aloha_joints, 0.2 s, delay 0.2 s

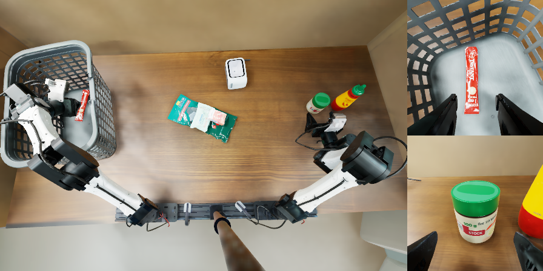R joints -46 128 38 74 -46 -10, 386 -471 46, 98 3 -19, 3 -100 -2, 98. L joints 44 126 110 -47 24 47, 432 576 130, 59 0 -81, -13 -99 -9, 45. Camera 43 34 905, 29 1 -96, -2 -100 -2
[0.771, 2.206, 1.920, -0.812, 0.417, 0.819, 0.44, -0.802, 2.234, 0.656, 1.297, -0.806, -0.176, 0.96]

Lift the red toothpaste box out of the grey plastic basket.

[0.785, 2.266, 1.925, -0.788, 0.387, 0.770, 0.45, -0.802, 2.234, 0.656, 1.297, -0.806, -0.176, 0.96]
